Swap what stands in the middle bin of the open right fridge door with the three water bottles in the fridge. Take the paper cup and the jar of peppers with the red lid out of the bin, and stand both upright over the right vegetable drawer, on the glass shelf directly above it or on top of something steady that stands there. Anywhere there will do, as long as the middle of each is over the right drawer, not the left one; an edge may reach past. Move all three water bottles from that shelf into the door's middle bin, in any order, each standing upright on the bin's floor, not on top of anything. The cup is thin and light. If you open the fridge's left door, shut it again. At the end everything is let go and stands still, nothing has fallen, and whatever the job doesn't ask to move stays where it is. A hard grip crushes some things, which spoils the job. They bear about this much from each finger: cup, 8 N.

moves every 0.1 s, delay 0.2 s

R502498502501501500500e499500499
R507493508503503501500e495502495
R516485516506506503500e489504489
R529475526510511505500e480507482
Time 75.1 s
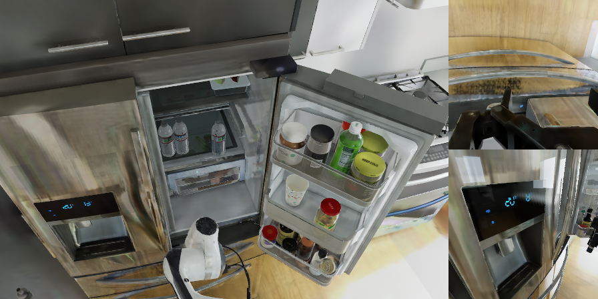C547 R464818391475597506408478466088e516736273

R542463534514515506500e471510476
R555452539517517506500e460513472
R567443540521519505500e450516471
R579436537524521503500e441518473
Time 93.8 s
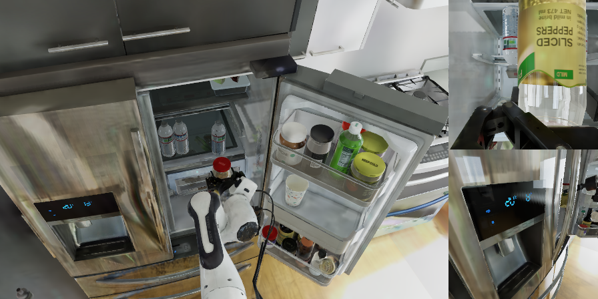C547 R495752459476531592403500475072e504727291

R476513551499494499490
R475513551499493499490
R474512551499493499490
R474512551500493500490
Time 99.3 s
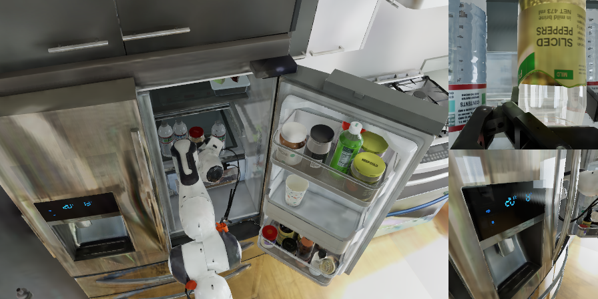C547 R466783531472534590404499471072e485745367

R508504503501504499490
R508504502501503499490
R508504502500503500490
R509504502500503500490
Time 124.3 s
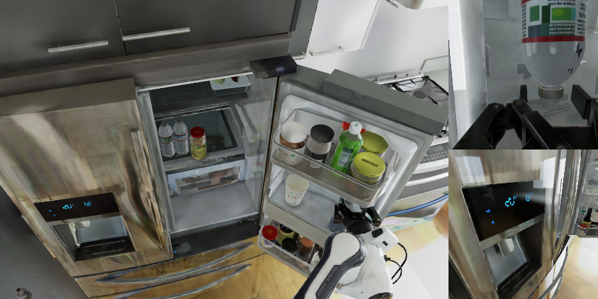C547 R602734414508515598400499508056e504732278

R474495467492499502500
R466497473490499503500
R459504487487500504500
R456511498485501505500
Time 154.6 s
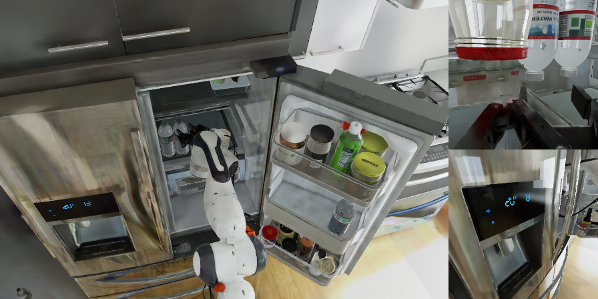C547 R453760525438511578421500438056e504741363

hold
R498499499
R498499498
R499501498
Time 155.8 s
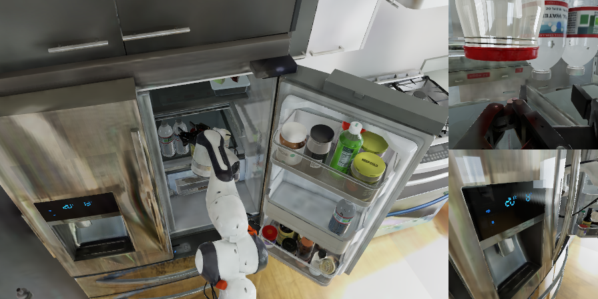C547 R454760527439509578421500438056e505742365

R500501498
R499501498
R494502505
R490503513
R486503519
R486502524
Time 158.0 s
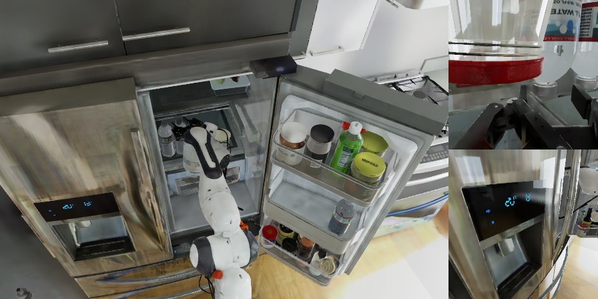C547 R446761536439510579421501439056e500751375

R500501504
hold
hold
R500498498
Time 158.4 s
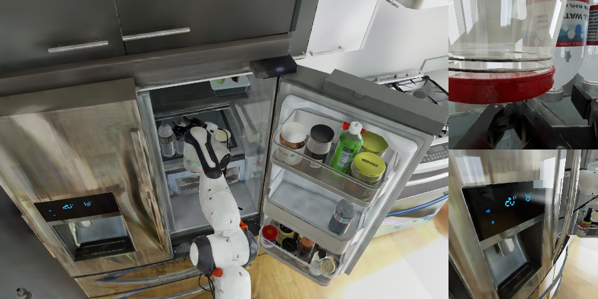C547 R446762538439510579421500439056e500753376

R500499498
R500500498
R500500498
R500500498
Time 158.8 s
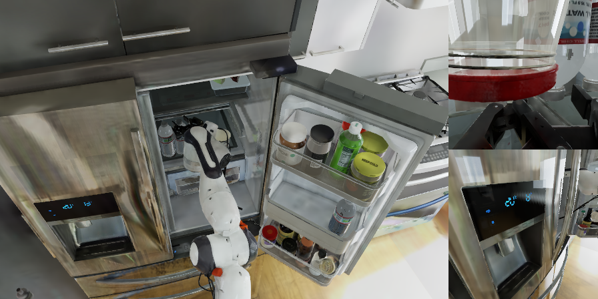C547 R446761539439509579421500439056e500753377

R500500498
R500500498
R500500498
R500501498499500499460
R500501498499500499460
R500500498499500499460
R500500498500500500460
R500500498500500500469
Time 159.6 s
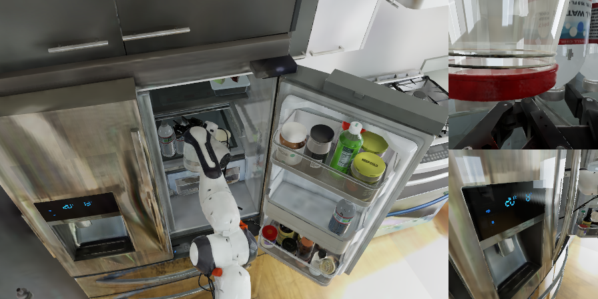C547 R446761539439510579421500439041e499753377

R500501498500500500472
R500501498500500500472
R500501498500500500472
R501500498
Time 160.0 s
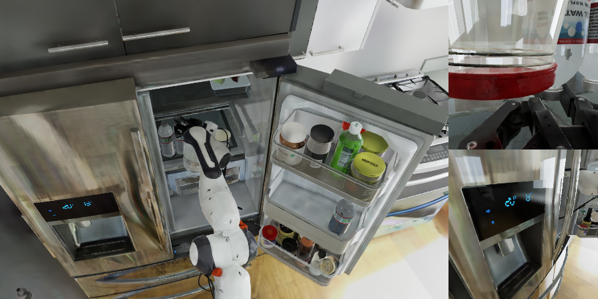C547 R446761539439510579421500439028e499753377

hold
hold
hold
R503494500
R504487500
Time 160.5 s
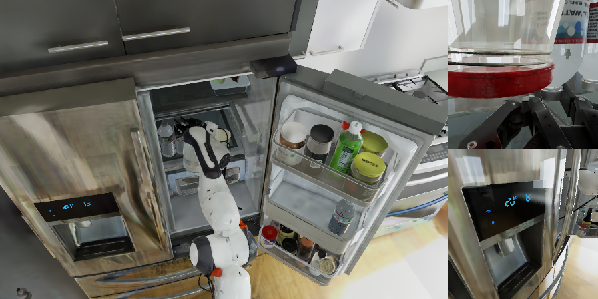C547 R446761538439510579421500439028e499753376

R505482501
R505477501
R502477501
R498479500
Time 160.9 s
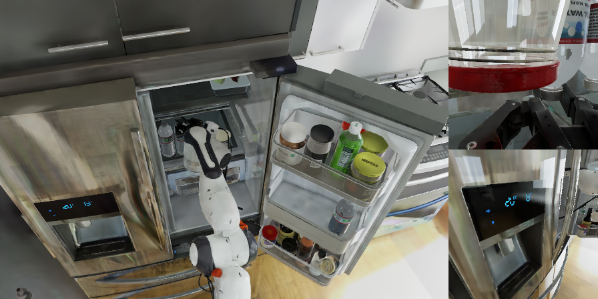C547 R448761538440511580420500440028e499752376

R495481500
R494484500
R494485500
R495485501
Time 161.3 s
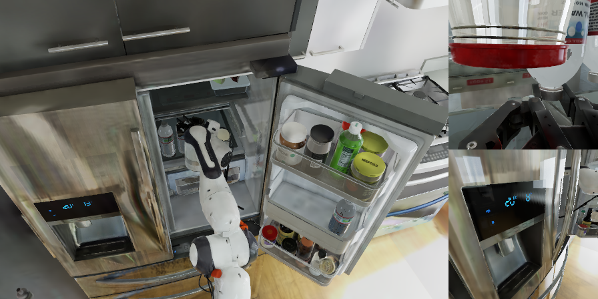C547 R449759538441511580419500441028e500752375

R495486501
R497488502
R499492503
R500496503
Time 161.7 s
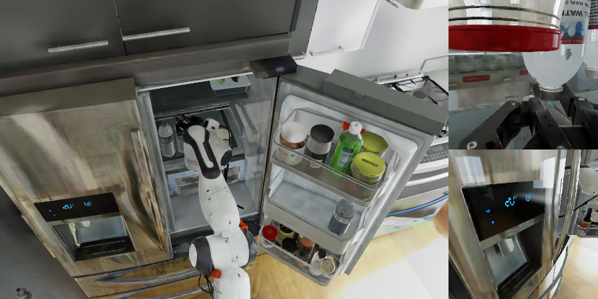C547 R448757538440511579420500439028e499751375

R501499503
R500501503
R500502503
R500502503
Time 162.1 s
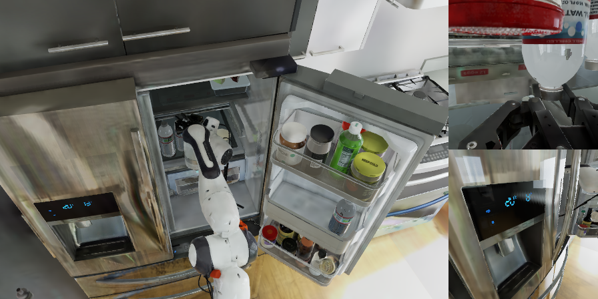C547 R448755538439510579421500439028e499752375

R500502503
R500501502
hold
hold
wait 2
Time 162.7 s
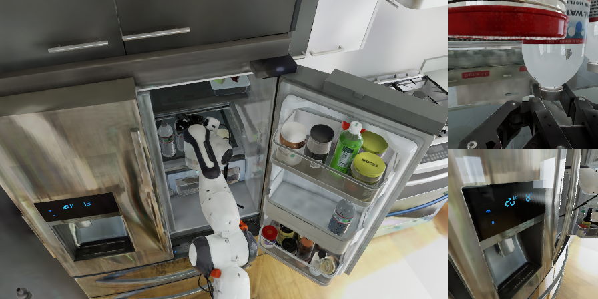C547 R448756538439510579421500439028e499752376

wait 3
R499499491
R499498482
R500497468
R502497455
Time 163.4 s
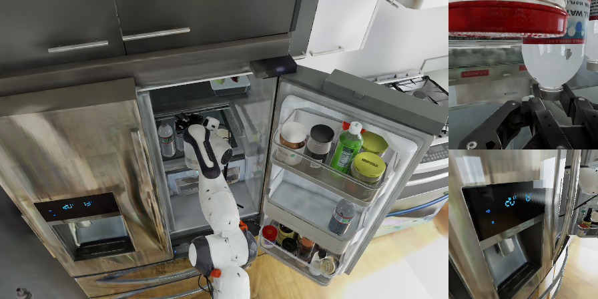C547 R448755538439509579421500439028e499752375

R505498444498500498490
R505500437498500497490
R503503433497500496490
R502506431497499495490
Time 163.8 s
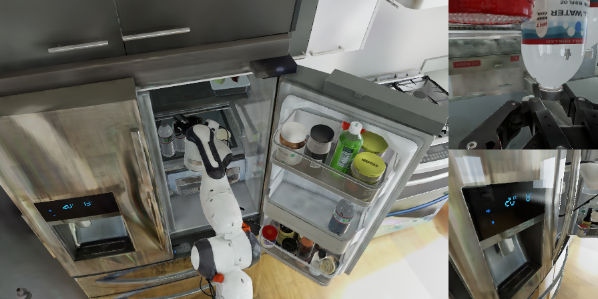C547 R447751531438506578421499438028e501746370

R505508431497500495490
R508509431497500495490
R511510432498501495490
R513510432498502495490
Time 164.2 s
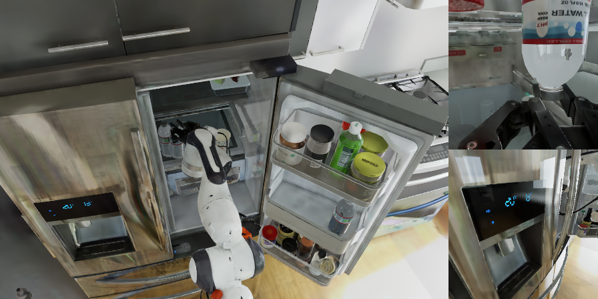C547 R446748519437506578422499437028e502737358

R515509433498503495490
R517509434498503495490
R520507435499504495490
R524506436499505495490
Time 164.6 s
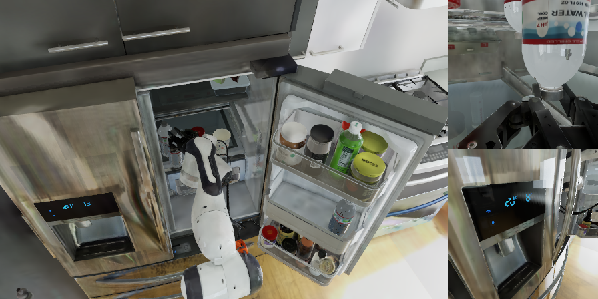C547 R445746504436507577423500436028e498729343

R528504437499507495490
R531502438499508496490
R535500440500509496490
R538498442500510496490
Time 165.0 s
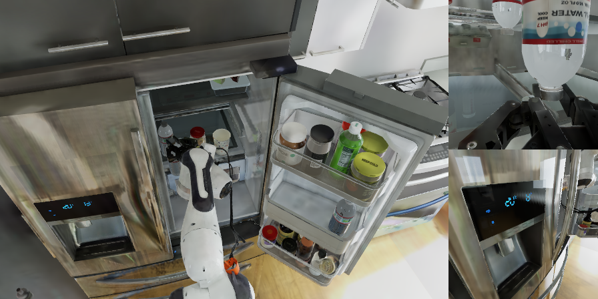C547 R445744490437509577423505436028e492725327

R543495446501511495490
R546493450502513494490
R551491456503514493490
R554491462503516492490
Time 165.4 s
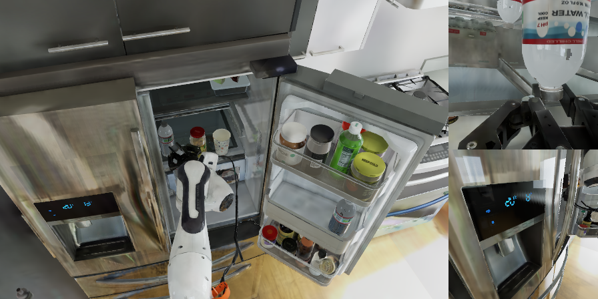C547 R450739476442510581420510441028e485725311

R558491467503518491490
R561491469503519490490
R561490469502519490490
R561490468502519490490
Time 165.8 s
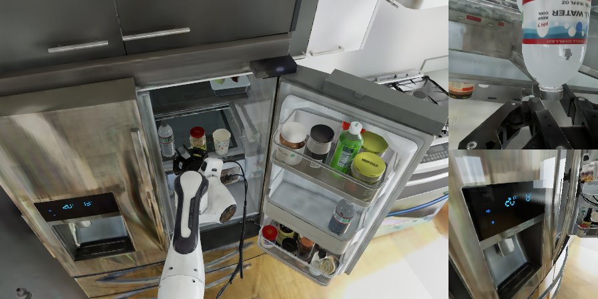C547 R459732467450509586416519449028e479728298

R560490466502519490490
R559491464503519490490
R558492462502518490490
R557493459502518491490
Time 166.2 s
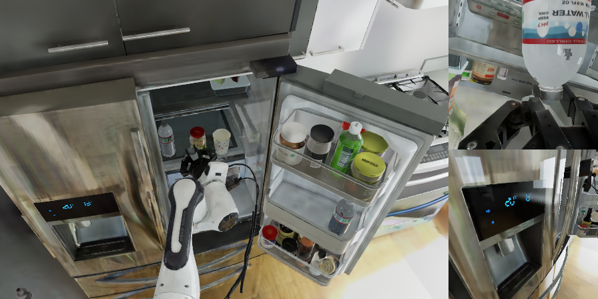C547 R470724459463510592413531462028e475732289

R557493458502517491490
R556493457502517491490
R557494457502516490490
R558495457502516490490
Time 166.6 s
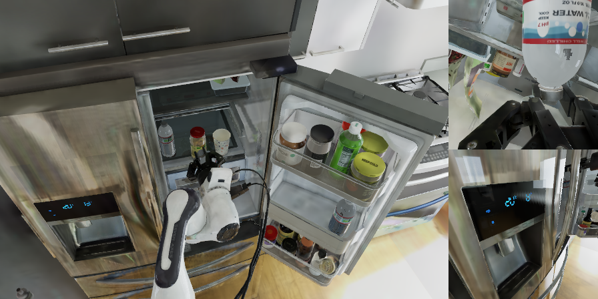C547 R479718450474510596413541472028e470736281

R559496458503514489490
R560497460503512489490
R561499462503510488490
R562501465503508487490
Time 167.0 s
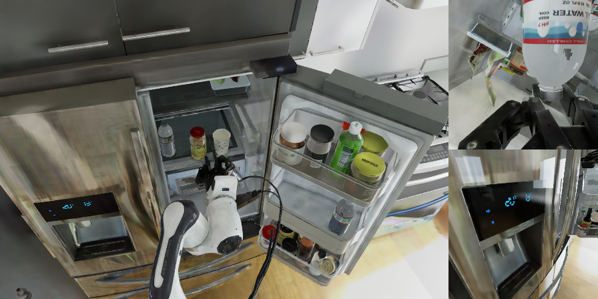C547 R488713442483509598416550480028e467741275

R563506469502508487490
R564510473502508488490
R565516478501508489490
R564520482501508491490
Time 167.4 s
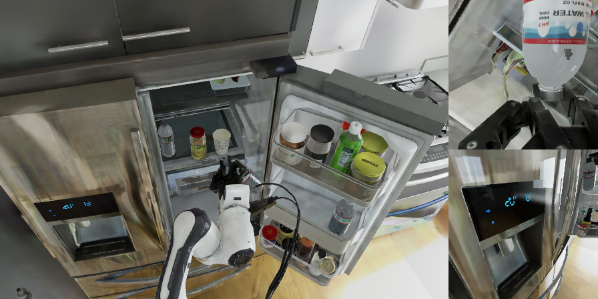C547 R501709433489506599420559487028e466745271

R564524485501509493490
R563526488501509495490
R562527492501509497490
R563527494501510498490
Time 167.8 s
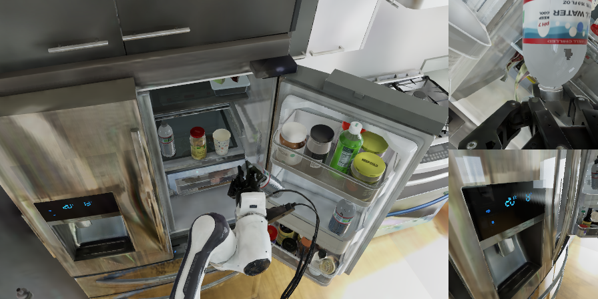C547 R517711429495505600426566493028e468744270

R563528495501510501490
R564528496501510502490
R564529496500510506490
R563530497500510509490
